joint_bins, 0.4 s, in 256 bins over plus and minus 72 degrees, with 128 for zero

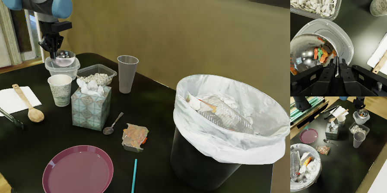R joints -161 -62 104 -133 -90 89, 524 319 140, 3 1 -100, -94 -33 -3, 3. Camera 128 -482 507, 70 46 -54, 63 -77 15

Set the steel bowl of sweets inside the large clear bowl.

128 133 129 122 128 128 0
